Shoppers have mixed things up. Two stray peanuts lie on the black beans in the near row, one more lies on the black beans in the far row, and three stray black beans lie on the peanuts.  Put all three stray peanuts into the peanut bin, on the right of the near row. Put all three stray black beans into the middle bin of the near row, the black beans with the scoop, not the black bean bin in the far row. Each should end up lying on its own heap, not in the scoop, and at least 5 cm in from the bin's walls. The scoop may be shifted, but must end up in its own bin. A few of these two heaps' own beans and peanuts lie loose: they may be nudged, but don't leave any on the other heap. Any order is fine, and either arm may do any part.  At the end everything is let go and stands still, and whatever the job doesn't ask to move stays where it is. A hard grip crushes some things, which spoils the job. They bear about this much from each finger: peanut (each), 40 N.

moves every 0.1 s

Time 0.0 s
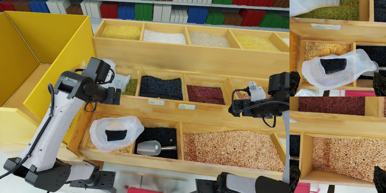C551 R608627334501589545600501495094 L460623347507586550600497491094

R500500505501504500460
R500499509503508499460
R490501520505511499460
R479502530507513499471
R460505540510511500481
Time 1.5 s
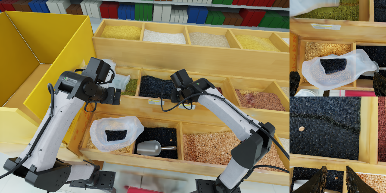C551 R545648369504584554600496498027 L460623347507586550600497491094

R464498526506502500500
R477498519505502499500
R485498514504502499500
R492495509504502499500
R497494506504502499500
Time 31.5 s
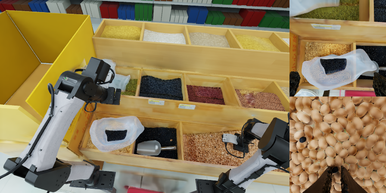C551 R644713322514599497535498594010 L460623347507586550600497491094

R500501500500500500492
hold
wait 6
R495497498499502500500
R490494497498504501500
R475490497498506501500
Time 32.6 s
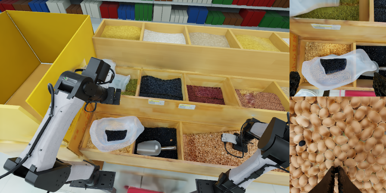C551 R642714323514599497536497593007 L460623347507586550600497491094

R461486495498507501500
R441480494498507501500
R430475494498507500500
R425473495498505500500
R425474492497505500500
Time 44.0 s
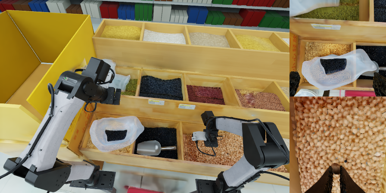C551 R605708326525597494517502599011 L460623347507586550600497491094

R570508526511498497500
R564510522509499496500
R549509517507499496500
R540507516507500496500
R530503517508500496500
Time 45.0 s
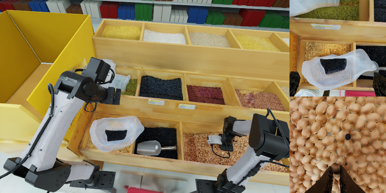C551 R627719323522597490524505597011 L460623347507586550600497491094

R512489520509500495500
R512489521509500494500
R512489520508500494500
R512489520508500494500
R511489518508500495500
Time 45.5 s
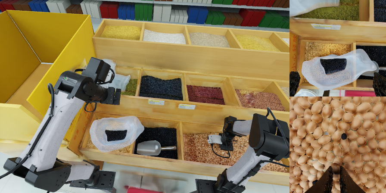C551 R628719325523597492523502597011 L460623347507586550600497491094

R510490516507500495500
R508490513505500496500
R507491509504500497500
R505493505502500498500
R503497500
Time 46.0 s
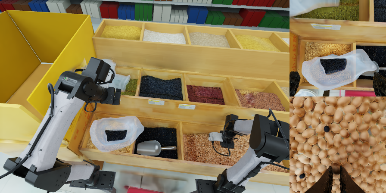C551 R630717329526597498523496597011 L460623347507586550600497491094

R501499498
R500500498
hold
hold
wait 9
R499500497499501500512
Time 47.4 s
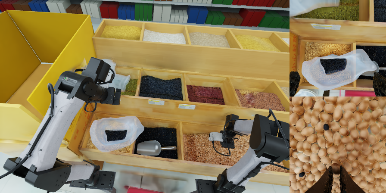C551 R631716329526596498523496597013 L460623347507586550600497491094

R498500495498501500512
R497497494498502500508
R495493493498504499500
R486492497499504497500
R477494500501504496500
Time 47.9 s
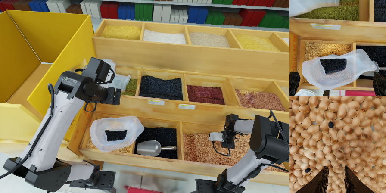C551 R629714328528596496525497597023 L460623347507586550600497491094

R471506505500501495500
R471517505500500495500
R480523499498500497500
R489527495497500499500
R496526492
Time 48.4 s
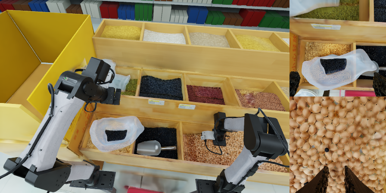C551 R621717332531595498520496598023 L460623347507586550600497491094

R498525492
R499523490498501500500
R499522489
R499519490
R498518490497501500500
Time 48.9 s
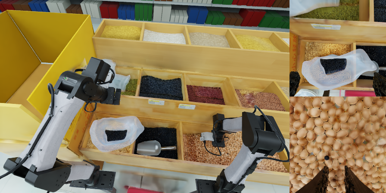C551 R621720331531595498520496598023 L460623347507586550600497491094

R498517489497501500500
R498517488496501500500
R498515489497501500500
R498514489497501500500
R499513490
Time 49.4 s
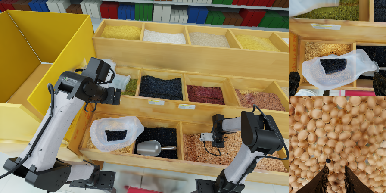C551 R621721331531595497520497598023 L460623347507586550600497491094

R499513490
R499513490
R499511491
R499506494
R500502499
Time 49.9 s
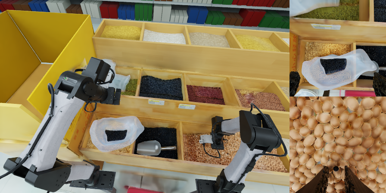C551 R620725328531595494520500598023 L460623347507586550600497491094

hold
hold
hold
hold
R499502499
R500503498
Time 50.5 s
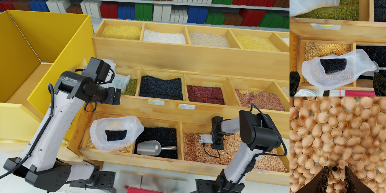C551 R620725328531595494521499598023 L460623347507586550600497491094

R500503498500500500483
R500502499500500500483
R500500500500500500493
hold
hold
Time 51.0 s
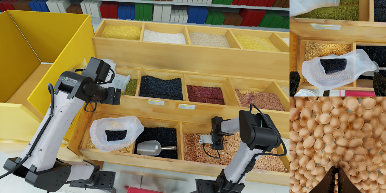C551 R620725328531595494521499598006 L460623347507586550600497491094

hold
R500500500500500500506
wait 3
R494496494498501502500
R488493487495502504500
R472482482494503507500
R457472477492502510500
R437458483495499514500
R425451487498497517500
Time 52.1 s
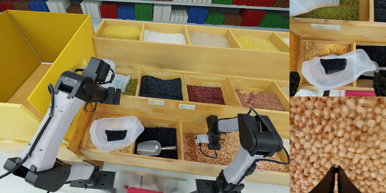C551 R608718325526596492519503598006 L460623347507586550600497491094

R418450493500494519500
R417450500502493520500
R415451508506492521500
R414452512508492521500
R409458519510492521500
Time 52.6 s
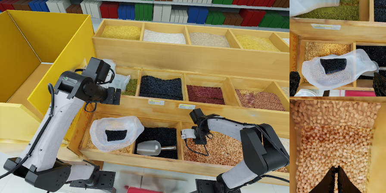C551 R577703331508600504503495600006 L460623347507586550600497491094

R406464526512492522500
R409481530513493521500
R413499534513493520500
R422527532510496516500
R427542532509497514500
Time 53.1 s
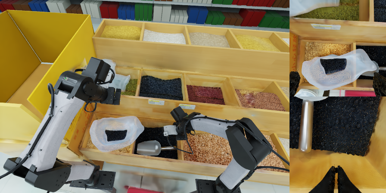C551 R549706338493599514494485599006 L460623347507586550600497491094

R439548527506498511500
R448547524504498509500
R459535521504498508500
R466527517503498508500
R473517513503498507500
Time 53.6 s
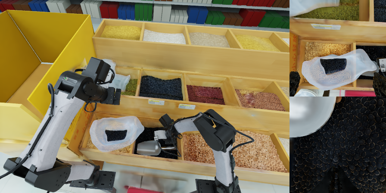C551 R540727341494599513492487599006 L460623347507586550600497491094

R476512511502498507500
R479507509501498506500
R481504508501498506500
R482499507501499506500
R482496506501499506500
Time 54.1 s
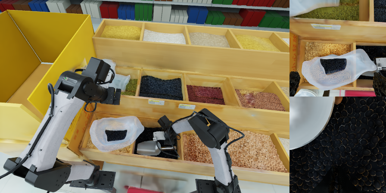C551 R539732342494599512492487599006 L460623347507586550600497491094

R483495506501498506500
R483495506501498506500
R483495506501498506500
R483495506501498506500
R485496505501498505500
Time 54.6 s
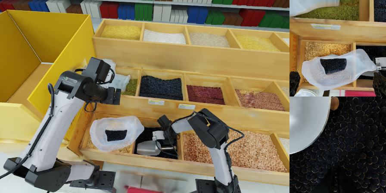C551 R537731343492599513492486599006 L460623347507586550600497491094

R489497503501499504500
R494499501
hold
hold
hold
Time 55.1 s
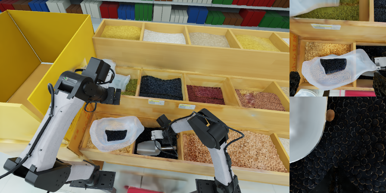C551 R534731343488598513491485599006 L460623347507586550600497491094

hold
R501500499499500500517
R502500498499500499517
R500495498498502501510
R499491498498504502500
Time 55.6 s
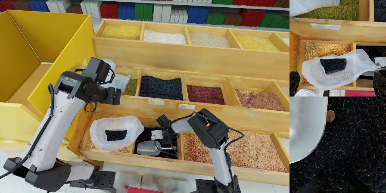C551 R534731343488598513492486599022 L460623347507586550600497491094

R485485501497507507500
R473479504496510511500
R463482504492510513500
R461489501488508513500
R475503497488505509500
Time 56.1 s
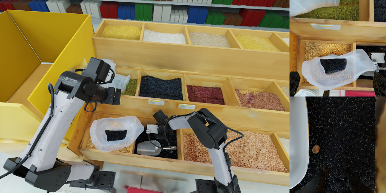C551 R521725349473596512503488599022 L460623347507586550600497491094

R491518492488504505500
R502521488490503501500
R502516493493503500500
R497506495497502500500
R495501495
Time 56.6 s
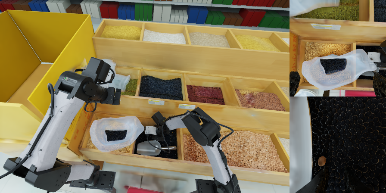C551 R520732346472596504506497600022 L460623347507586550600497491094

R496501491
R496502487
R497504487
R499507487
R503510487
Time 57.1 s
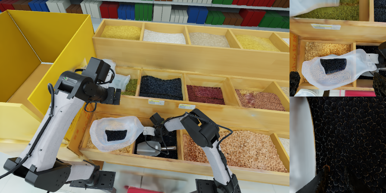C551 R516732345470595506507496600022 L460623347507586550600497491094

R505512487498499498500
R507514487497499497500
R509515486496499497500
R510514485496499496500
R511513484495499496500
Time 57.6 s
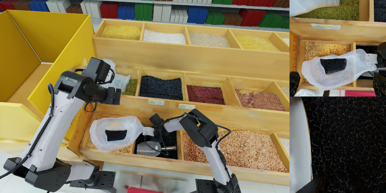C551 R515733345469595507507494600022 L460623347507586550600497491094

R511512484495499496500
R511512484495499496500
R511512484495499496500
R511511484495499496500
R511511484495499496500
R511510485496499496500
R510509485496499496500
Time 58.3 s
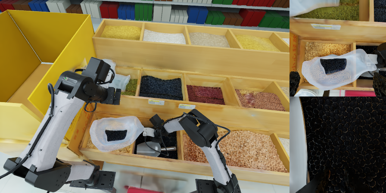C551 R516735343470595506506496600022 L460623347507586550600497491094

R507507488496500497500
R502501496
R501498498
R501498499
R501498499
R500498499
R500498499
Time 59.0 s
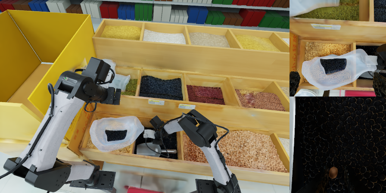C551 R518736342472596505506497600022 L460623347507586550600497491094

R501499499
R500498499
hold
hold
R501499498
R501500498
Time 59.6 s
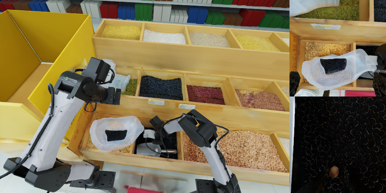C551 R518736341472596504507498600022 L460623347507586550600497491094

R501501498
R502502498
R501502498500499500495
R501503498500499500495
R501503499501499500492
R500503501501500500492
R500503502502500501494
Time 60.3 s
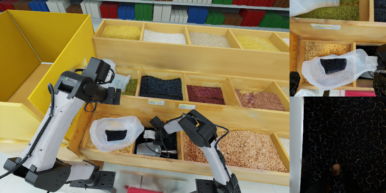C551 R518737340473596501506500600010 L460623347507586550600497491094

R498502504503500501500
R498502505503500501500
R498502505503500501500
R498502504503500501500
R498501504
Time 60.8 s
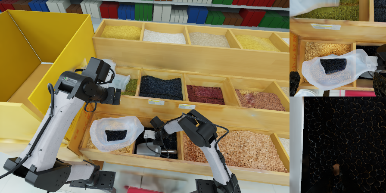C551 R518737340472596502506500600010 L460623347507586550600497491094

R499501504
R499501503
R500501502
hold
hold
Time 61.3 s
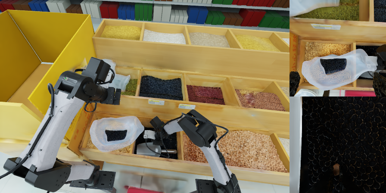C551 R518737340472596503506499600010 L460623347507586550600497491094

hold
R503497501
R505494500499499499500
R507490500
R508486502
R511482502
R514477501
R519470498498497498500
R523463498497497498500
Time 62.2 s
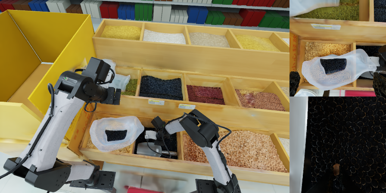C551 R521735339474596501505500600010 L460623347507586550600497491094

R533450496497497497500
R542439494497498497500
R554427490497500494500
R562420488497502492500
R569423483499503487500
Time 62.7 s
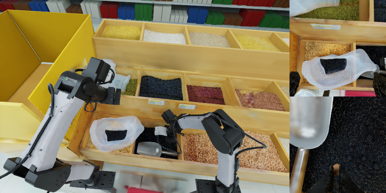C551 R538714336480598499506502600010 L460623347507586550600497491094

R575430476500504483500
R580447474501504480500
R584461475503504478500
R588481482504504477500
R589493489505503477500
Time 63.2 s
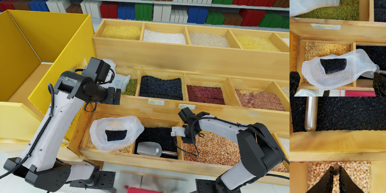C551 R566700328502600502513498599010 L460623347507586550600497491094

R589506498506502478500
R587512504508501479500
R582518511509499482500
R578520517510498485500
R571522517509497490500
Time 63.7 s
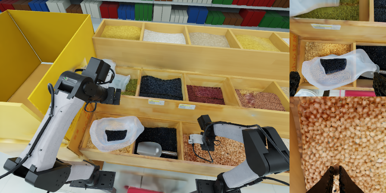C551 R598711323524597500519495598010 L460623347507586550600497491094

R565525512506497493500
R552522506503498496500
R542517505503499497500
R530511505503500498500
R524508503502501498500
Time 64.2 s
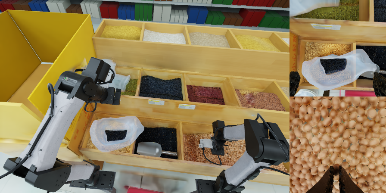C551 R615721320526597497522497598010 L460623347507586550600497491094

R517505501501501498500
R513504498500502499500
R509501499
R508498500
R506496502
